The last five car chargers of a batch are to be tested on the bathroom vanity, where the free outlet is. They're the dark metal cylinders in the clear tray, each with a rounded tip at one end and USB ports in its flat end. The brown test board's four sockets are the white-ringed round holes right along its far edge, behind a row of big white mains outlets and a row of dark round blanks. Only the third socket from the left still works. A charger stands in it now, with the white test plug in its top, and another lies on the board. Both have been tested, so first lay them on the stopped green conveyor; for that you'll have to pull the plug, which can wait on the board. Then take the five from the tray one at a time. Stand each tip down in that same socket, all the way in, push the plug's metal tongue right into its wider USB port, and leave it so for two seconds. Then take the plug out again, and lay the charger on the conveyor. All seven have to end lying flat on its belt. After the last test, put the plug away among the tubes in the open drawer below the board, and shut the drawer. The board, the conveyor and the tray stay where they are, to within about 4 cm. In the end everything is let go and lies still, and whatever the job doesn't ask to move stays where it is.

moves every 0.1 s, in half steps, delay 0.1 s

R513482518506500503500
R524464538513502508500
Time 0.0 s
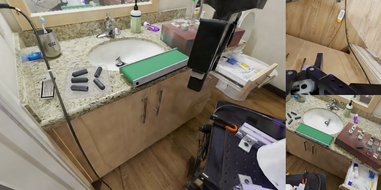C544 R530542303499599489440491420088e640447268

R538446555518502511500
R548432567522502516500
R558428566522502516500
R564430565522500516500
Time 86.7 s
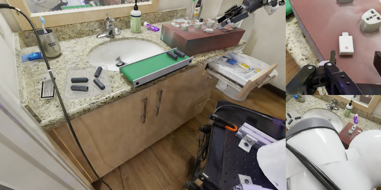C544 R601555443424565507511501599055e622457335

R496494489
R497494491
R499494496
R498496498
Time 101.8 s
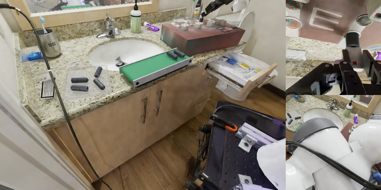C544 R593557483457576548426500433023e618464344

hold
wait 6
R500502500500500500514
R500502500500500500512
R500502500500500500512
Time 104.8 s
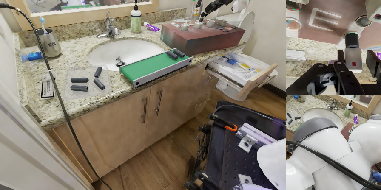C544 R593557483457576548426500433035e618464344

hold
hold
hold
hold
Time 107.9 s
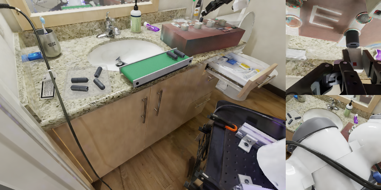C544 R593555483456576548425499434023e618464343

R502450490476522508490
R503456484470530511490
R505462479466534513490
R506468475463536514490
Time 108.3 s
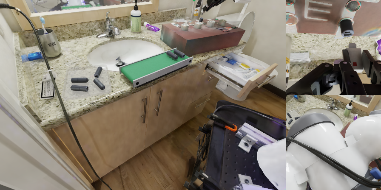C544 R593549482457579544418487444023e616462342

R509474471463536514490
R509478469463536516490
R509482467463538516490
R510486465463538514490
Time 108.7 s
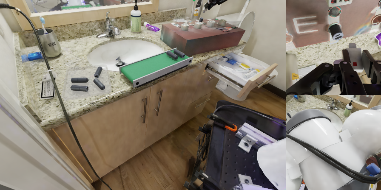C544 R594546479457583536412470464023e614460341

R510488463463538514490
R508490463463538514490
R508492463463536514490
R508492463463536516490
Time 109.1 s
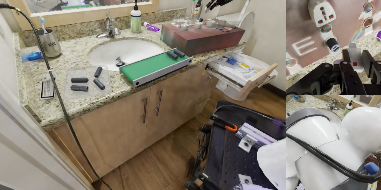C544 R594545474456585529410457490023e613459340

R508494463463536516490
R506494464463538516490
R504496464463538516490
R501494466463538516490
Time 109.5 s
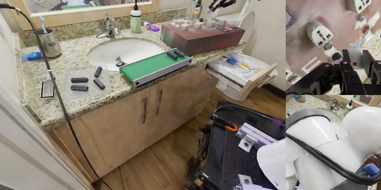C544 R596546469453586521415450516023e613459339

R500494465463538518490
R499494467464538521490
R499496467464540521490
R501496468464540521490
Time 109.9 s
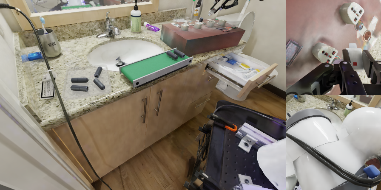C544 R597547464450585514425449542023e614459339

R501498468464540521490
R499500467464538521490
R499504467462538520490
R500506465462540520490
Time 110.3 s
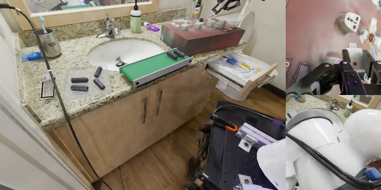C544 R597547459444583509440453565023e615459339

R501510468462540520490
R501512468464540523490
R501512466464540523490
R501512466464540523490
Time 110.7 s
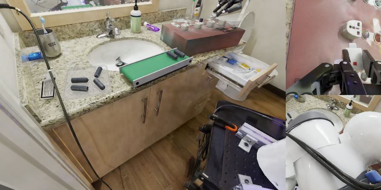C544 R597548455439579505459462583023e616459339

R503514466462540522490
R501512466462540522490
R501514468462540522490
R501514470462540522490
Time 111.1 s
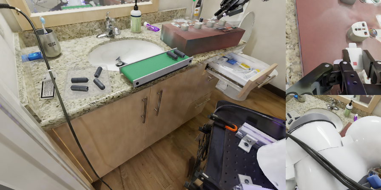C544 R598550451432574504480476595023e617459339

R500518474464540523490
R500520476466538521490
R499522482473530518490
R498524486479522515490
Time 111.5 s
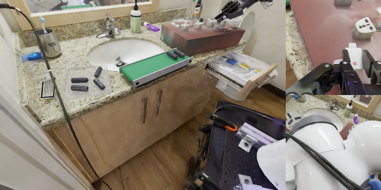C544 R599553448427568505500493600023e618459339

R498524489488514510490
R499524494493508507490
R498524498497506506490
R500522500497506506490
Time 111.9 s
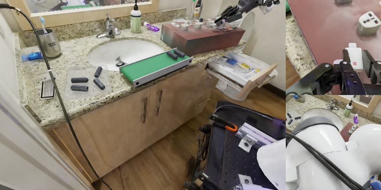C544 R598557446425566505506500600023e618460339

R500520502499506504490
R502522502
R502522502
R503522505
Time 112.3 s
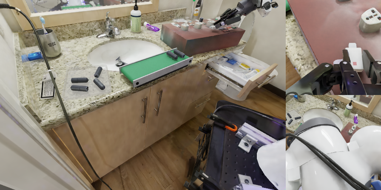C544 R598560446424565504506501600023e619461340

R503518505
R503514507
R503510507
R503508507
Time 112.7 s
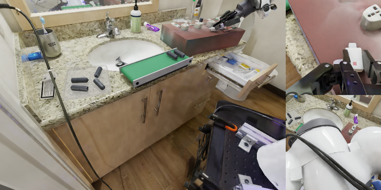C544 R598561445424565504507502600023e619461341

R503508507
R503508507
R503506505
R502504502
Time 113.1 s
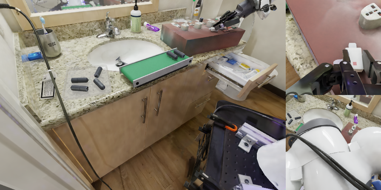C544 R598562446424565505508501600023e619461341

hold
hold
hold
hold
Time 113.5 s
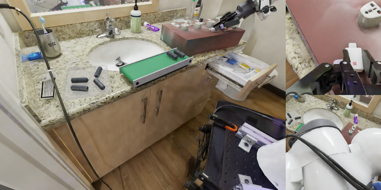C544 R599562446424565506509500600023e619461341

hold
hold
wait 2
R500498500500500500521
R500498500500500500521
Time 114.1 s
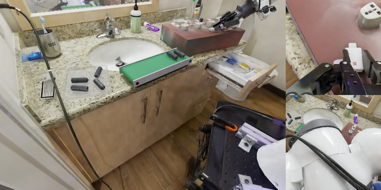C544 R598562446424565506509500600023e619461341

R500498500500498500521
R500500500500498500514
R500498500500500500505
hold
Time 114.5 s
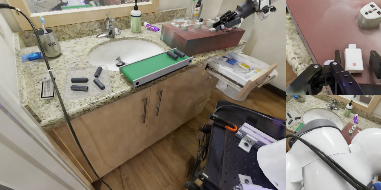C544 R598562446424565506508500600044e619461341

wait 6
R514484498
R529470497
R535454498501496492500
R534442493501494484500
R519438493503488470500
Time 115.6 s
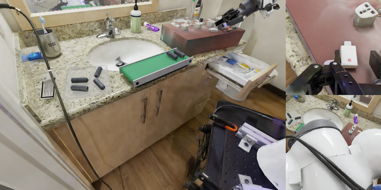C544 R602559447425566508509498600044e620460339

R505436495502486460500
R491440505504486452500
R485446516505488446500
R482456525507490444500
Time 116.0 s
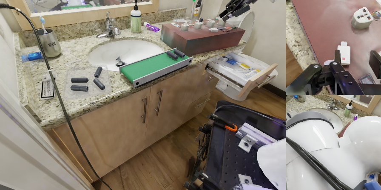C544 R603549448437577506501493600044e616456335

R483464532507490444500
R486472538509490445500
R487478542509490445500
R486484548509490445500
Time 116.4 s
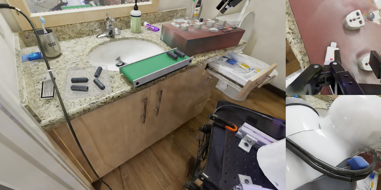C544 R599543453459591507491489599044e609453333

R485488552509490445500
R483494556511490445500
R484500564511490445500
R483510568511490445500
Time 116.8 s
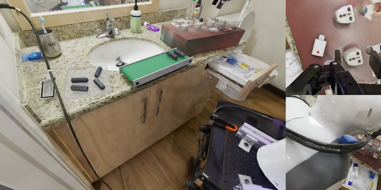C544 R595540458484598510481487597044e603454333

R482516572511488445500
R484524572513488445500
R484526574513488445500
R487530571513490443500
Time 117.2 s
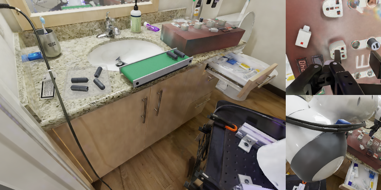C544 R591541466508599515471488595044e596457337

R487532571513488443500
R489538567515488444500
R489542565515488444500
R495546558515488444500
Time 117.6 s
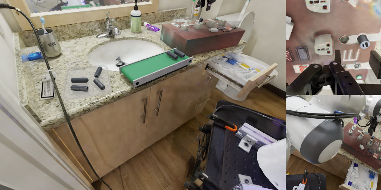C544 R589547473532592522462492592044e588464342

R497548554515486444500
R501548547515486446500
R503546541514486450500
R503528533512490461500
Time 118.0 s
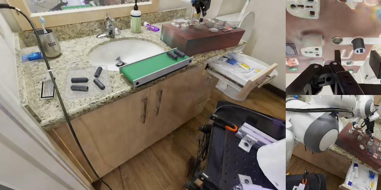C544 R589555477553580529455498589044e580471345

R509520532510492473500
R513510532509494483500
R515506531508496487500
R512500526506496489500
